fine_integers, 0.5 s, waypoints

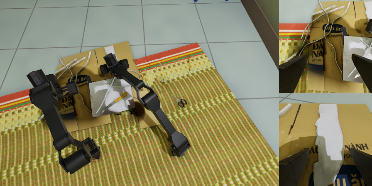R 577 138 32, 75 20 -63, 27 -96 2, 77. L 270 362 225, 56 17 -81, 29 -96 0, 86. Camera -123 -16 928, 46 -2 -89, -4 -100 0
57701,13809,3196,-27260,-3786,-12945,7684,27042,36151,22518,-28781,-4337,-9215,8590

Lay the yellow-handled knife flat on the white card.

48700,12925,6252,-26969,-13907,-9052,7577,27030,36153,22501,-28782,-4339,-9205,8600
